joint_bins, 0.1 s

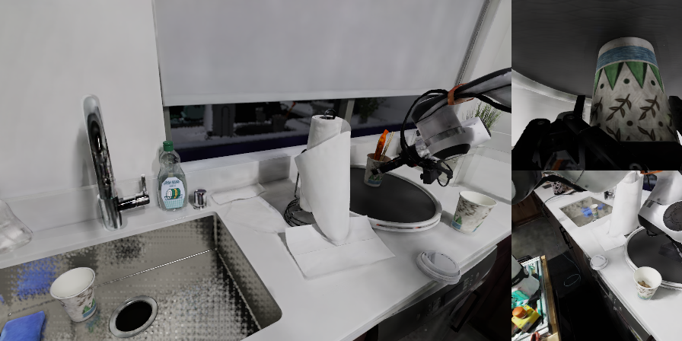R joints -36 44 20 -91 62 160 -101, 776 -234 82, 69 24 -68, -34 94 -1, 80. Camera 140 560 468, 83 -36 -42, -37 -93 5

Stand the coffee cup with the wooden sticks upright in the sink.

128 126 128 127 127 127 129 227
